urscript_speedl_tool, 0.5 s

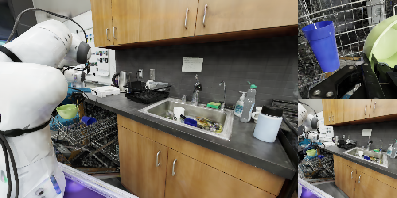R -602 358 960, -11 99 -9, -74 -14 -66, 8. Camera 319, 1 28 96, 100 -2 0

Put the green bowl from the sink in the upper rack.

speedl(in_tool([0.000, -0.014, 0.114, 0.00, 0.00, 0.00]), a=5)
rq_move(255)
